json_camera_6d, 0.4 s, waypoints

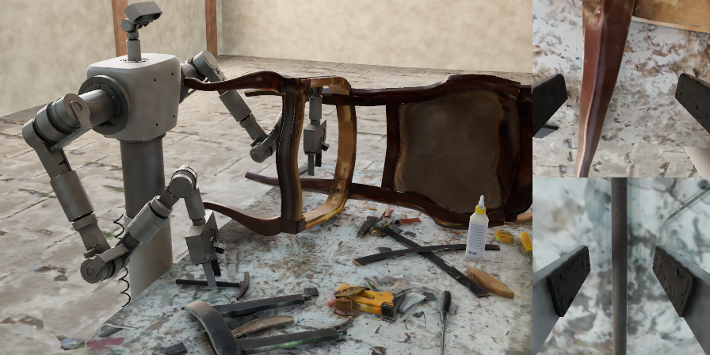R -149 286 1674, 21 92 32, -12 35 -93, 54. L 185 -37 2231, 2 94 35, -34 33 -88, 94. Camera 874, 0 -94 -34
{"right": {"position": [-0.149, 0.286, 1.674], "rotation": [0.971, -0.157, -0.183, -0.119, 0.347, -0.930], "gripper": 0.054}, "left": {"position": [0.185, -0.037, 2.231], "rotation": [0.941, 0.103, -0.323, -0.339, 0.332, -0.880], "gripper": 0.094}}

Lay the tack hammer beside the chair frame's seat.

{"right": {"position": [-0.161, 0.299, 1.681], "rotation": [0.972, -0.151, -0.180, -0.119, 0.344, -0.931], "gripper": 0.038}, "left": {"position": [0.185, -0.037, 2.231], "rotation": [0.940, 0.102, -0.324, -0.340, 0.333, -0.880], "gripper": 0.094}}
